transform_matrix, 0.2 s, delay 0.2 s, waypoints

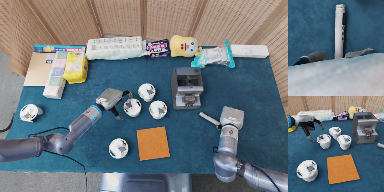R 403 -318 63, 2 10 -99, 90 -44 -3, 34, tips 0 93 126, -10 123 146, -13 82 82, -29 80 72, -47 77 73. L 424 130 106, -13 -61 -78, 97 -23 3, 100, tips -1 63 147, 9 156 153, 20 77 85, 31 83 75, 48 83 70. Camera 215 17 829, 35 5 -94, 9 -100 -1
right matrix: 0.444 0.896 0.017 0.403 0.891 -0.444 0.099 -0.318 0.096 -0.029 -0.995 0.063; gripper: 0.034; thumb: 0.000 0.093 0.126; index: -0.010 0.123 0.146; middle: -0.013 0.082 0.082; ring: -0.029 0.080 0.072; little: -0.047 0.077 0.073
left matrix: 0.197 0.972 -0.125 0.424 0.756 -0.232 -0.612 0.130 -0.625 0.026 -0.781 0.106; gripper: 0.100; thumb: -0.001 0.063 0.147; index: 0.009 0.156 0.153; middle: 0.020 0.077 0.085; ring: 0.031 0.083 0.075; little: 0.048 0.083 0.070

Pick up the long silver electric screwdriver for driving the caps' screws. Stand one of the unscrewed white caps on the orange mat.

right matrix: 0.455 0.890 -0.021 0.411 0.889 -0.452 0.076 -0.311 0.058 -0.053 -0.997 0.059; gripper: 0.033
left matrix: 0.199 0.972 -0.129 0.433 0.754 -0.235 -0.613 0.117 -0.626 0.025 -0.780 0.104
